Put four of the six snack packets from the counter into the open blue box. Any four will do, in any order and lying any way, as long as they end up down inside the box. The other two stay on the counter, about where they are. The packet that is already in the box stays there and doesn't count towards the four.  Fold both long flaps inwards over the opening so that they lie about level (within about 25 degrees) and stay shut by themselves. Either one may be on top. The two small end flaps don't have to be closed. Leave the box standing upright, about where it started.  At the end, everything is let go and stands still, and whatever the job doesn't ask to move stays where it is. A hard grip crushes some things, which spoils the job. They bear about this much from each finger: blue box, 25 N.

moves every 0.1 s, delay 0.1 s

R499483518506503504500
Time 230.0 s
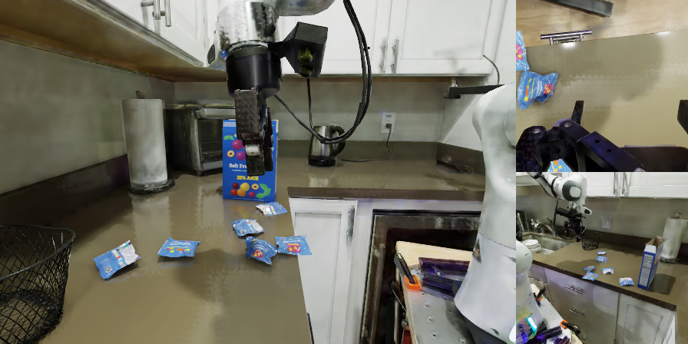C513 R501526346510598481483483403089e608420349

R498466536512507509500
R497450552518510513500
R498440559520512515500
R500437560522513515500
R501438559522514515500
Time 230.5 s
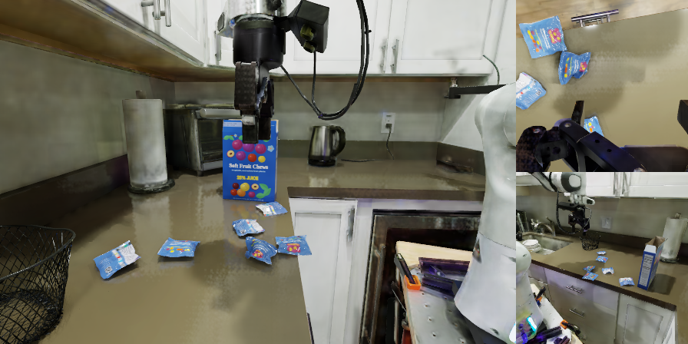C513 R499513361499600496476496403089e616421347

R501457541516511510500
R501476523510507506500
R500491510506504503500
R499498506504502501500
R499499505503501501500
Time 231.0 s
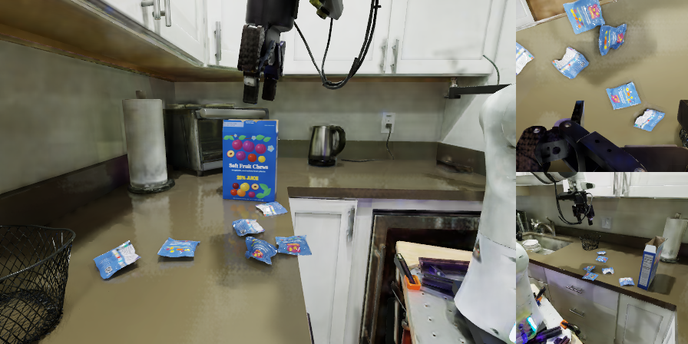C513 R499500372489599511467507406089e625423342

R499499506503501501500
R499500505
R500500503
hold
hold
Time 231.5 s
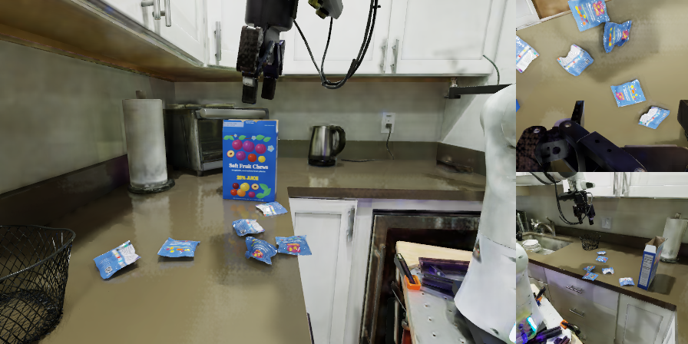C513 R499500373488598513466509406089e625423342

hold
hold
hold
hold
hold
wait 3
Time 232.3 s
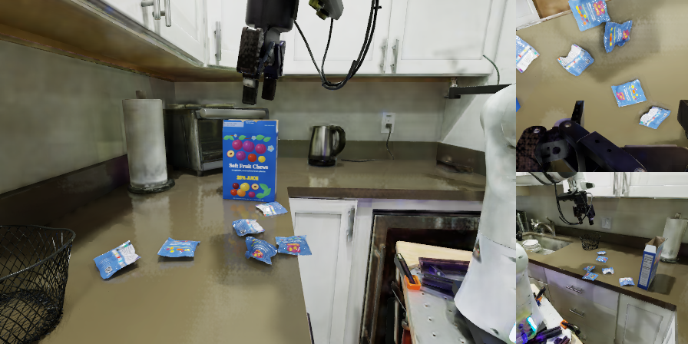C513 R499500373488598514466509406089e625423342

hold
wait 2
R497507512497505497500
R495514525495511493500
R494516528495512492500
R490522532493513490500
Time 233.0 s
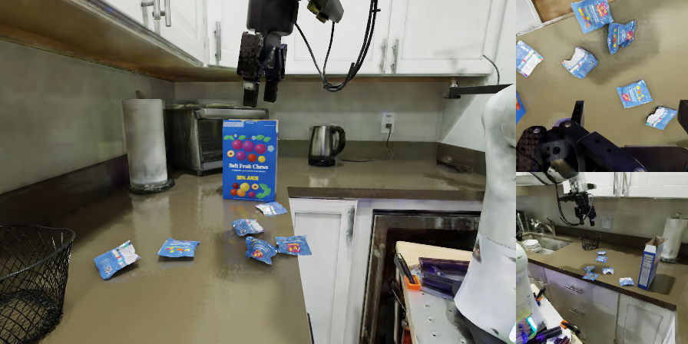C513 R500502377490599513461509408089e623423342

R487525533492513489500
R487525532491513489500
R487529531491514488500
R488531530490514488500
R488533529490515489500
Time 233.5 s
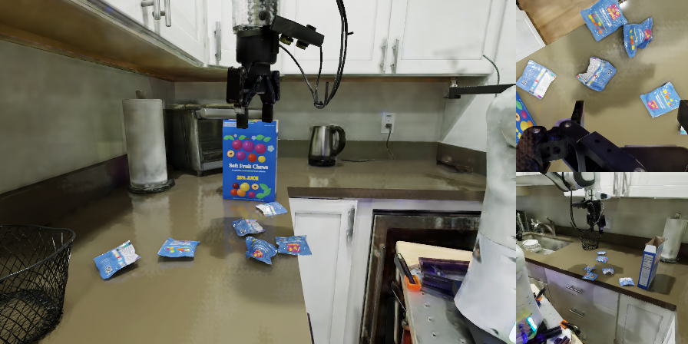C513 R498513389501600507447507415089e609420347

R488535527489515489500
R488537524488515490500
R488538522488515491500
R489527514490511493500
R489529512490511493500
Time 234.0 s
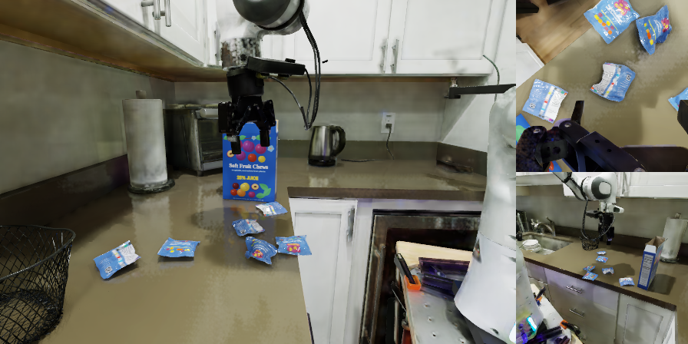C513 R496527401511599498434506425089e593421356

R488531511489512493500
R489536513488513493500
R490528510490510494500
R490532510489511494500
R490535508489513494500
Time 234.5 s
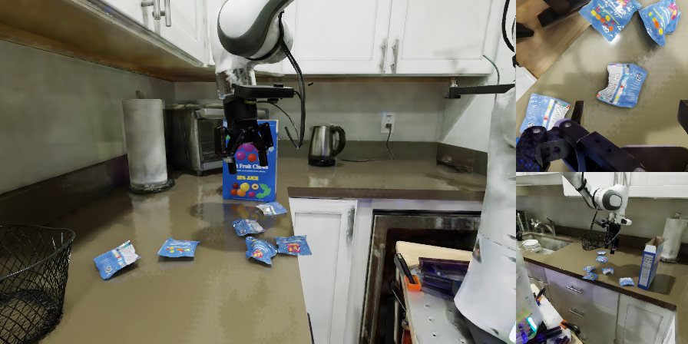C513 R495539406516598488425504434089e582424363

R490537508488513494500
R491531507490511495500
R490529504490510496500
R490524501491509497500
R491521500492509497500
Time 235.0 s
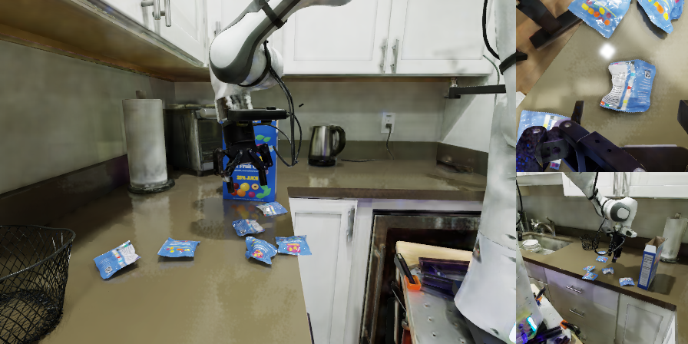C513 R495551410518596477418502443089e573429370

R491518500493508497500
R492515500494507498500
R492513499494506498500
R492512499494505499500
R492511499494505499500
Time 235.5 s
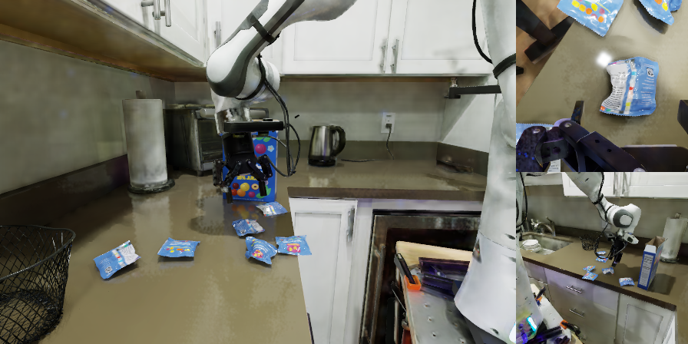C513 R494558410519594471414501449089e568432374

R492511500495505499500
R492510500495505499500
R492508499496504499500
R492505499496503499500
R492503499497503499500
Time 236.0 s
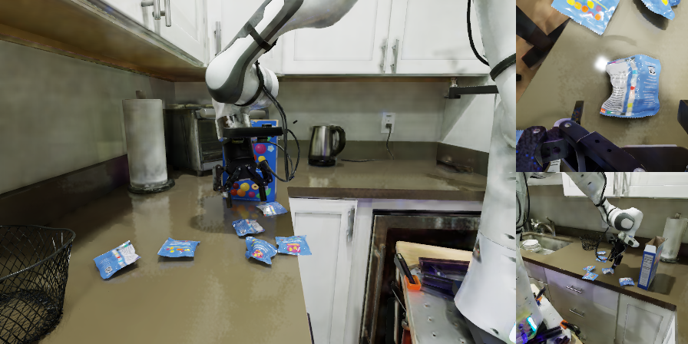C513 R494561410519593468413501452089e566433375

R492502499497503500500
R493501498497502500500
R493501498497502500500
R495501499497501499500
R497501498
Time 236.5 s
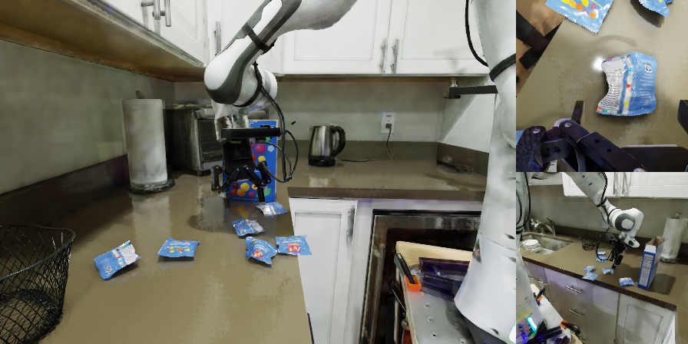C513 R493561410517593467412500453089e565434376

R499500498
R500499498
R501499498
R501498498
R501499499
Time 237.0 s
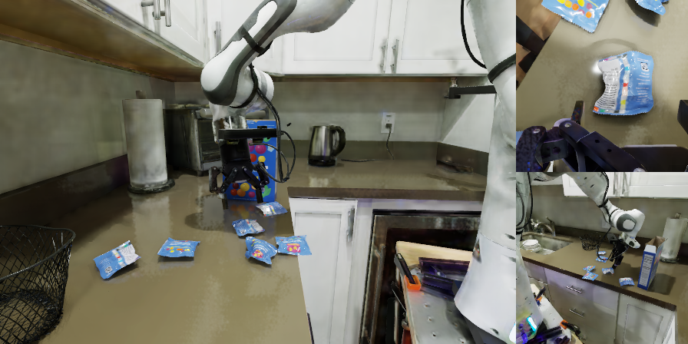C513 R492562410519592465411500454089e564435377

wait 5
R503508495
R505515492
R507520490
R506523490
R504522492
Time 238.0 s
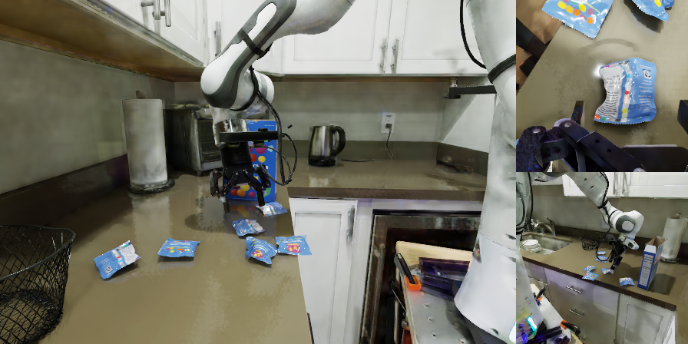C513 R493564408520591464412501453089e563435377

R502520494502501502500
R501517495502501503500
R501515496502501503500
R501514496502501503500
R501514496502500502500
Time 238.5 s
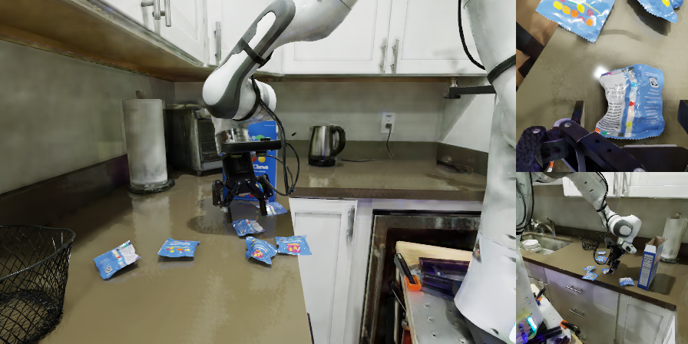C513 R495569406520591464412501453089e562436377

R501513496
R499511497
R499509498502500503500
R498507499502501503500
R499506500502501503500
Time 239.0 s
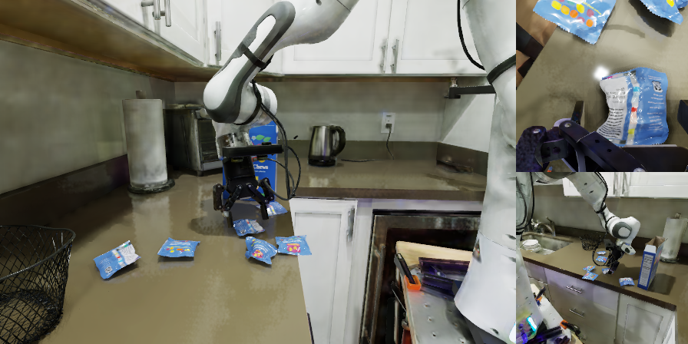C513 R495571405520591464412501453089e562436377

R499506500
R499505500
R500504499
R500502498
R500500498
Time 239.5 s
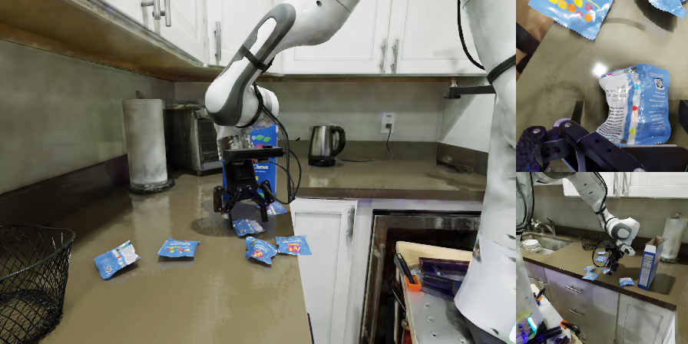C513 R495572405518592465411500454089e562436377

R500498499
R500497500
R501497500
R501497500
R501498500
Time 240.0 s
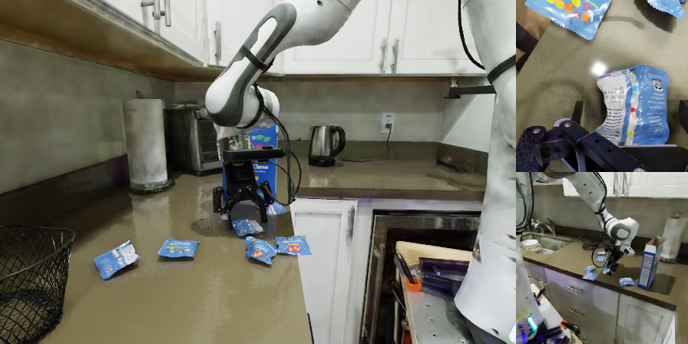C513 R495572405518592466411500454089e562436376

hold
hold
hold
hold
R500500500500500499460
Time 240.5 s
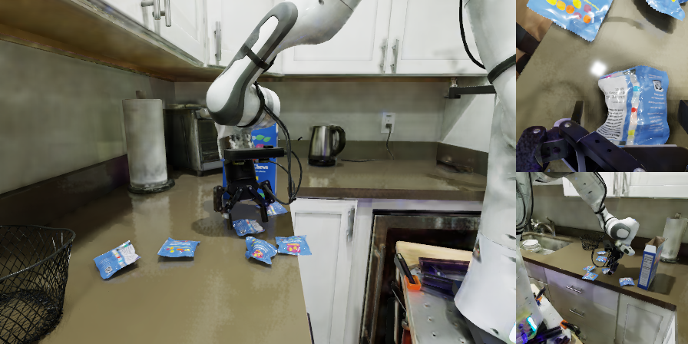C513 R495572405517592465411499454089e562436376

R500500500500500499460
R500500500500500499460
R500500500500500499460
R500500500500500499460
R501501500500500499460
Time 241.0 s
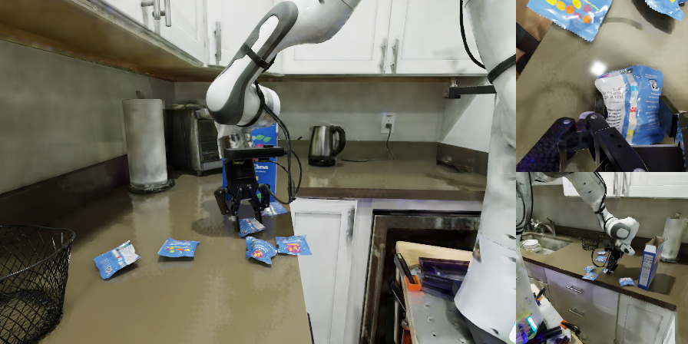C513 R495572405517592466411499454054e563435376

R500479503505504501460
R498457507510508504460
R497436514516512506460
R498424520521513508490
R499421526523514508490
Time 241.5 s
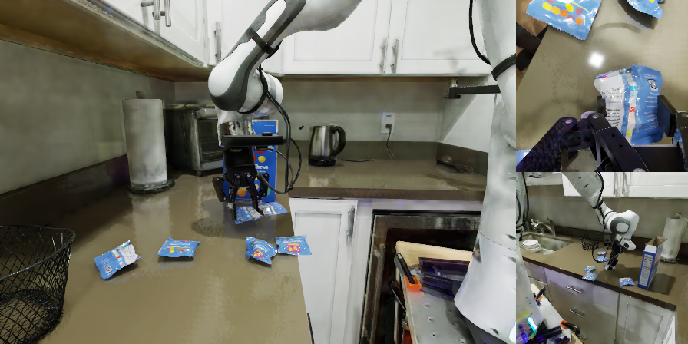C513 R492562408512595471408499461053e568432373

R500424530524515507490
R499431534524515506490
R498436538524515506490
R496441540523515505490
R494443542523516505490
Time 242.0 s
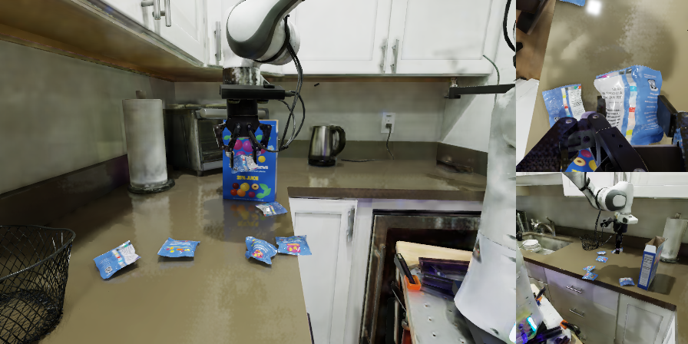C513 R491534420501600498402501478053e585423363

R493445544523516504490
R490445547523515503490
R490446548523515502490
R490447548523515501490
R493449547523516499490
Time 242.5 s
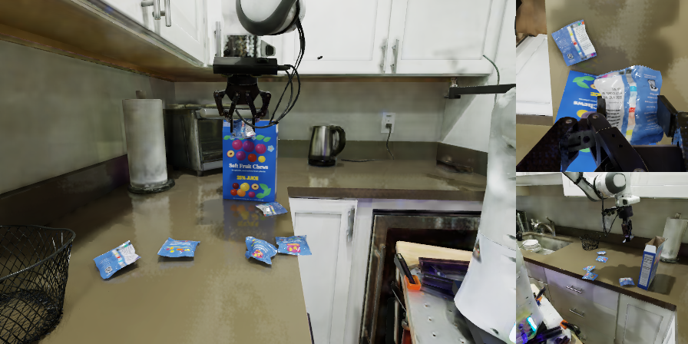C513 R489514436499596526400500498053e591421360

R495451545523516498490
R497454543523516497490
R497457542522516496490
R495471531516512496490
R493483520509508497490
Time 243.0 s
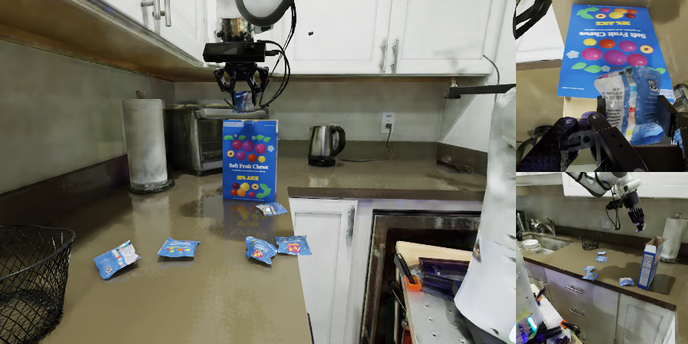C513 R490497450508586551401499516053e590422360

R492492512505504498490
R493495508504502498490
R495495506503502498490
R495495505503502498490
R495495504
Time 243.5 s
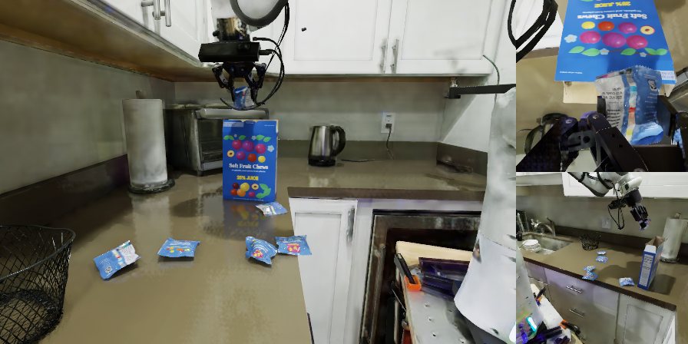C513 R490495453511583555402500521053e587422361

R496497503
R498499502
hold
hold
hold
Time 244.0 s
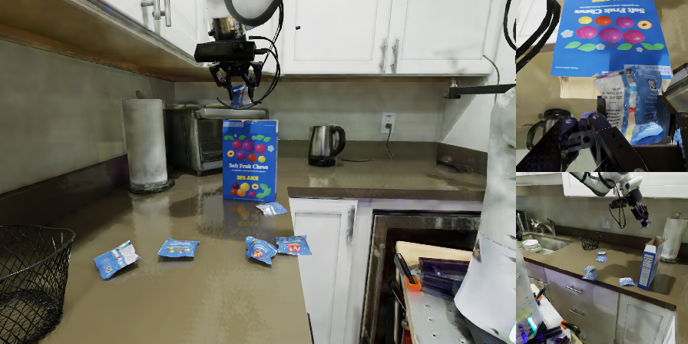C513 R488494454513582556402501522053e585423362

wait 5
R503499515505500499490
R505498530511500498490
R505500535513500498490
R503503540515499498490
R500505544516498499490
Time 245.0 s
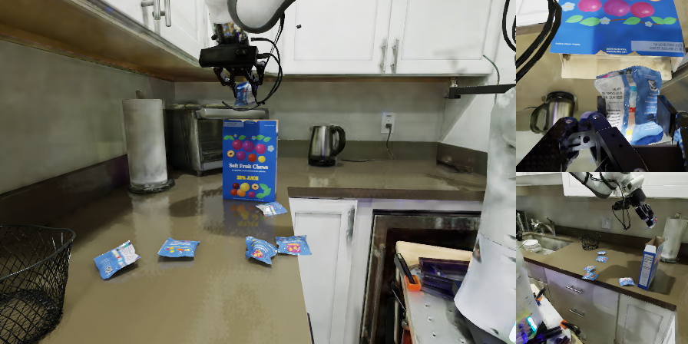C513 R491492462517575564403502523053e584423363

R499506540514498499490
R498522526508498500490
R497533513503498501490
R496538504501497502490
R496537500500497502490
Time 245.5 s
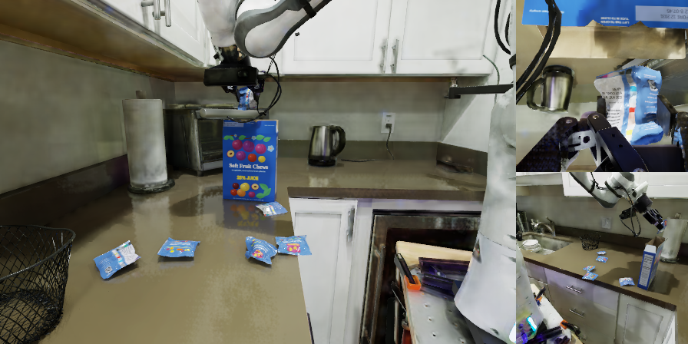C513 R492495473519564574403502524053e580425366

R497532498499497502490
R498527497499498502490
R498523497499498502490
R497520497499497502490
R497518497499497502490
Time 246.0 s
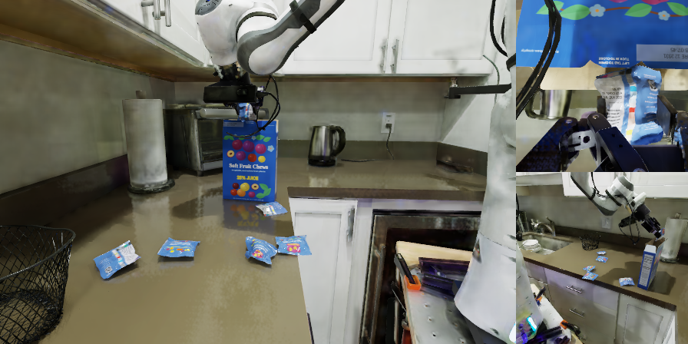C513 R492504473520564575403502524053e578426367

R497518497499497502490
R497517497499497502490
R497518496499497502490
R497515497499497502490
R497512497499498502490
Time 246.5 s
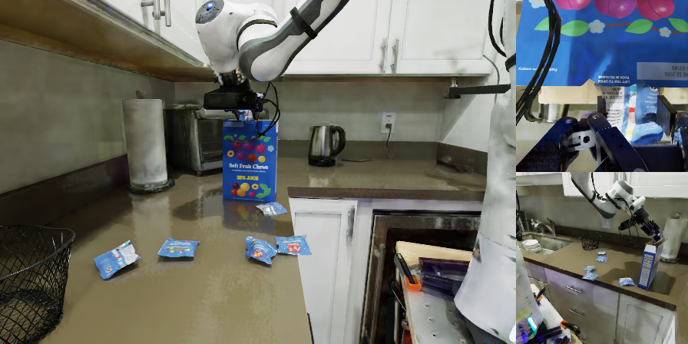C513 R492508472519563575403502524053e577426368

R497510497499498502490
R497508497499498502490
R497508497498497502490
R497508497498497502490
R499507498
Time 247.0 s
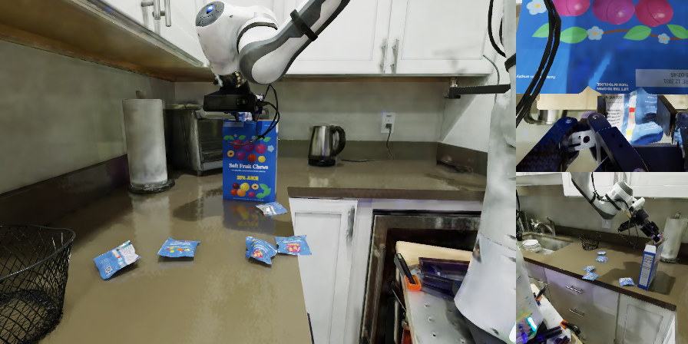C513 R491509472518564575403501523053e577426368

R501504499
R502502500
hold
R501498500
R501498499
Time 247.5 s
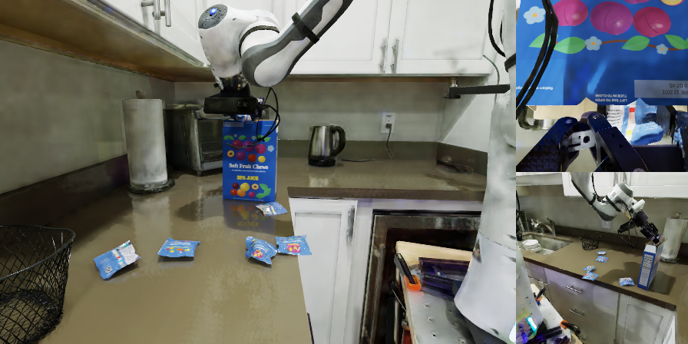C513 R491511472517565574402500522053e577426368

R501498498
R501498498
R501499498
hold
hold
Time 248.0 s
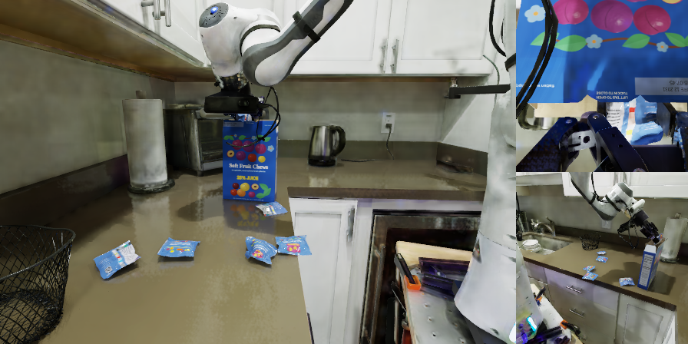C513 R491511472516565574402500521053e578426368

hold
hold
hold
R500500501500500500536
R500500500500500500536
R499500500500500500536
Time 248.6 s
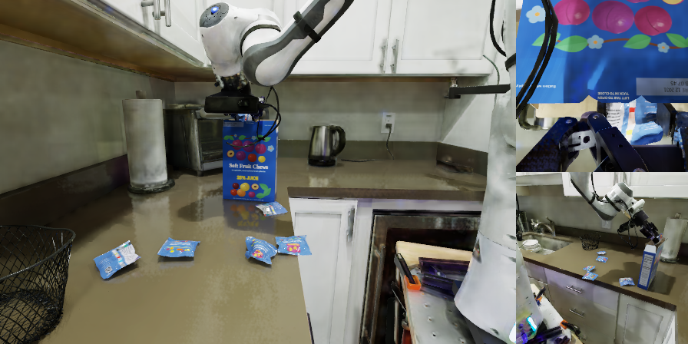C513 R491511472516565574402500521057e578426368

R499499500500500500528
R498477494498500500518
R497454489496500500509
R496456474490500501500
R497466461485499502500
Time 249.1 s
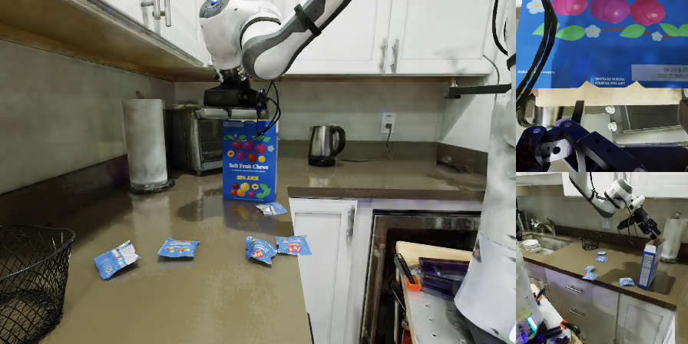C513 R490505470515566574402499521089e580425366

R498483459484499501500
R501498456482498501500
R505509453481498500500
R508513453481498500500
R512517451481497500500
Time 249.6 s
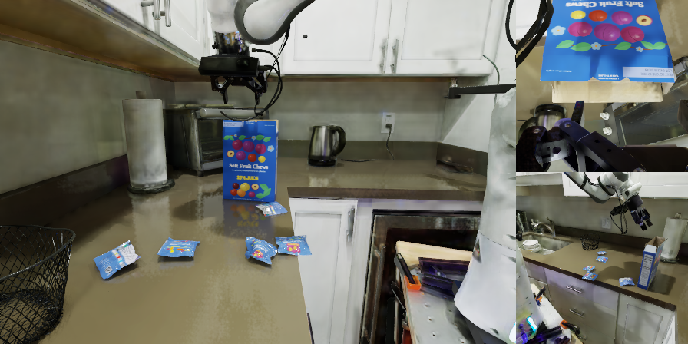C513 R489499456509580560402497519089e587422362

R515518450481497500500
R517520448481497500500
R515515460486498500500
R516517461486498500500
R517520460485497500500
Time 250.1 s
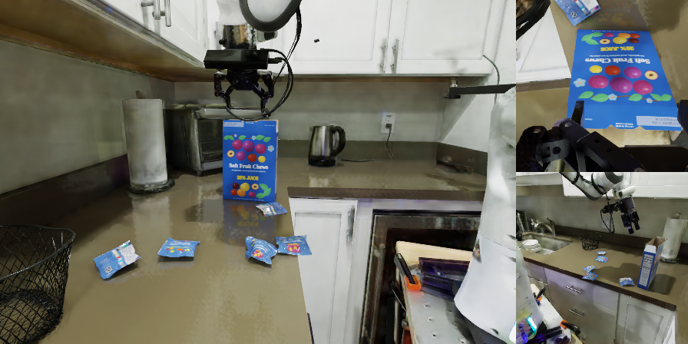C513 R492505441506590543401499516089e593421358

R518524456483497501500
R514519464486497501500
R515520465486497502500
R515523464485497502500
R517527461484497503500
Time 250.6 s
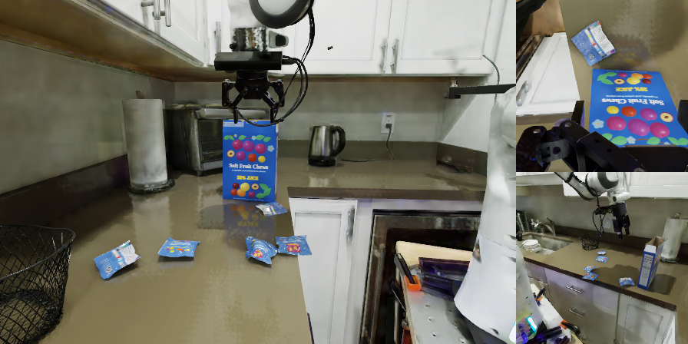C513 R498513429505596529401501514089e598420355

R512521470487497503500
R512523470487497503500
R512525468486497504500
R514529465484496504500
R510523472487497504500
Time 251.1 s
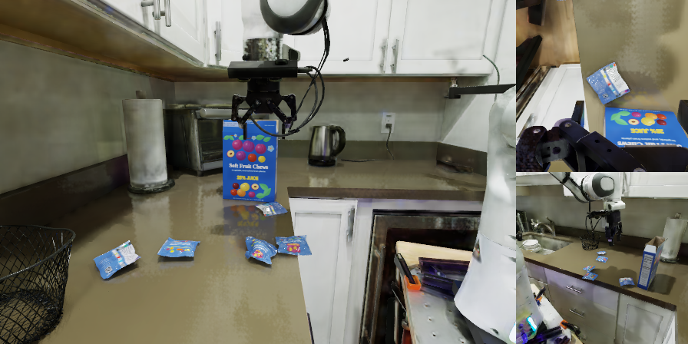C513 R504522418503599513401502512089e602420354

R510524472487497504500
R510526471485497504500
R512530468483497504500
R509524475487498503500
R509526476487498503500
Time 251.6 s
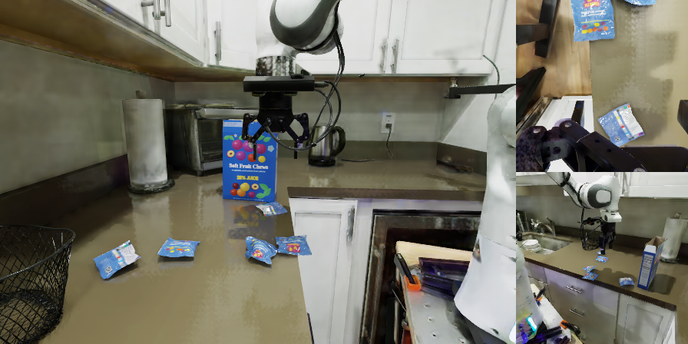C513 R511533408502600497400502509089e605420354

R508529475485497504500
R509534472483497504500
R505527480486498503500
R504530483485498503500
R501532484485498503500
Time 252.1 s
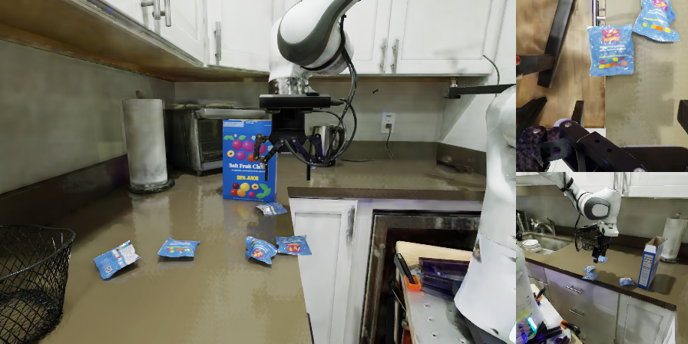C513 R517543399501598480400502506089e604420356

R501534485484498502500
R499529489487498501500
R496526493489498501500
R494522495490498501500
R493519497490499502500
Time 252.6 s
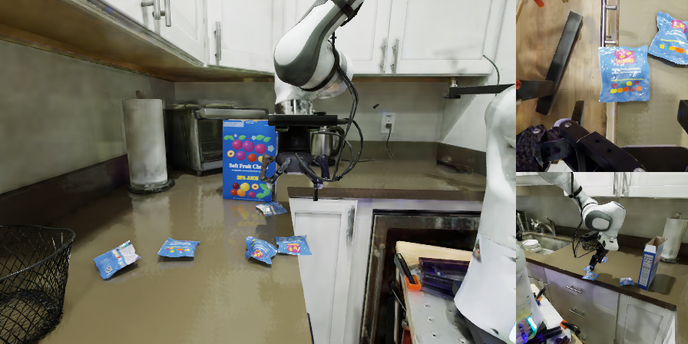C513 R520554394500594465400501503089e598421360

R492516499491499501500
R491513500492499501500
R490511501492499501500
R490509500492499500500
R490509500492499500500
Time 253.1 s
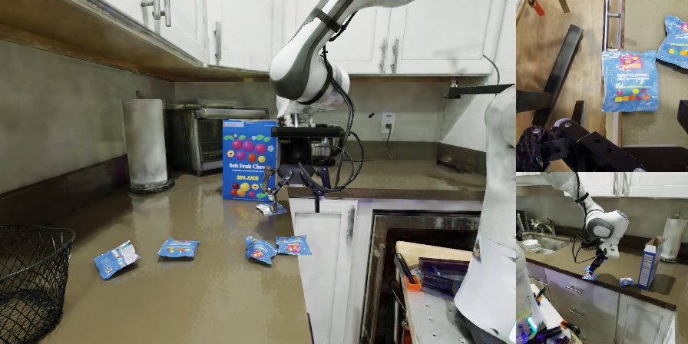C513 R521559393500591458400500501089e592422362

R491507500493499500500
R491504501494499500500
R491502501495500500500
R490499501495500500500
R490498501496500500500
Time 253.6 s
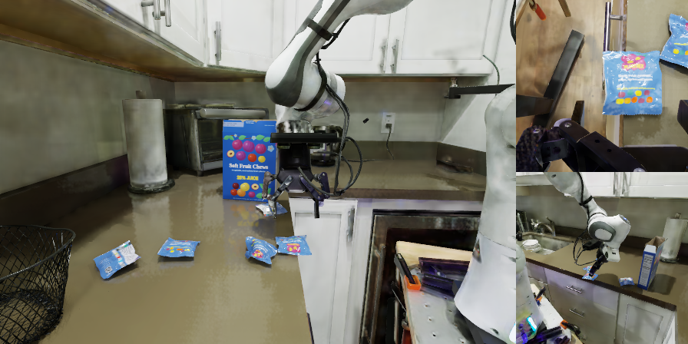C513 R521562393500589455400501500089e588423364

R491498501496500501500
R491498501496500501500
R493499501497500500500
R495500501
R497501500
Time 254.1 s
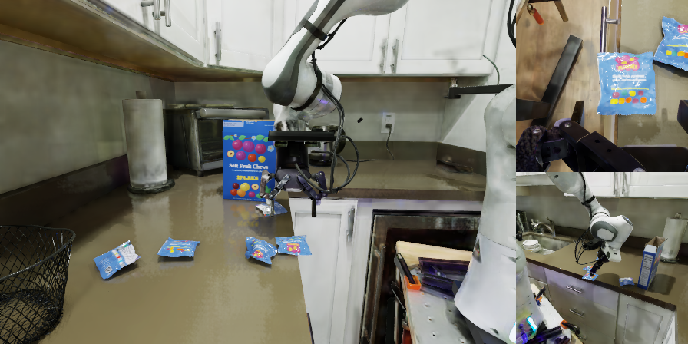C513 R519561393500588452400500501089e586423365

hold
hold
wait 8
R501506495
R501513491
R501518488
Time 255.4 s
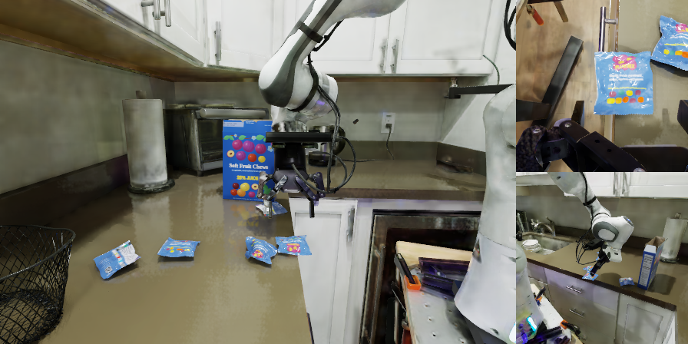C513 R518562393500587451400500500089e585424366

R501521488
R500522492
R499521494
R499520496
R499519496
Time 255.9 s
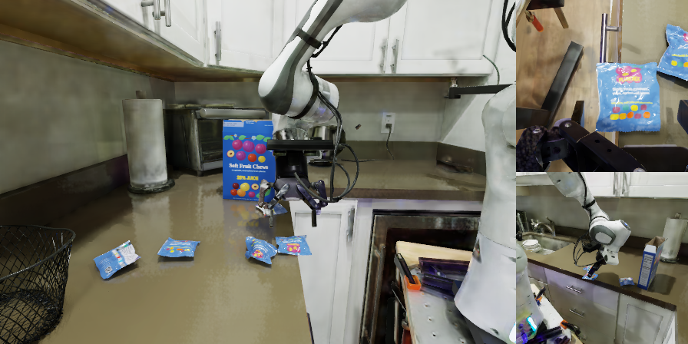C513 R519566388500586449400501500089e583424366

R499518497503501501500
R499518496503500501500
R499515498
R499513499
R499511501503500500500
